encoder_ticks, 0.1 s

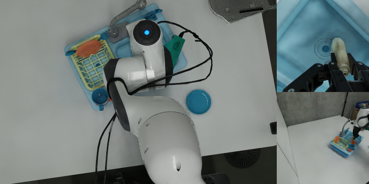R joints -15 44 8 -101 -11 142 -57, 642 -91 116, -3 -1 -100, -84 53 2, 25. Camera 459 -38 1154, 7 -1 -100, -17 -99 0
1873,2548,2135,902,1921,3669,1396,25

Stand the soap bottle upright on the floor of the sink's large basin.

1869,2572,2140,921,1918,3686,1380,0
